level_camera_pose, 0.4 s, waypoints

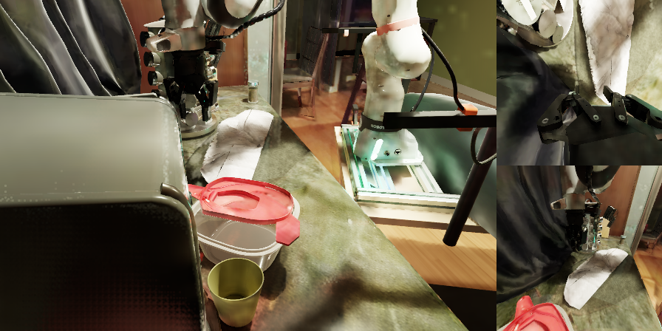R -144 316 783, 0 100 0, 94 0 -33, 60. Camera 455, 0 51 86, 100 1 0
R464579446500600500594500467060

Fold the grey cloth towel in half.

R468557444500600500594500467060
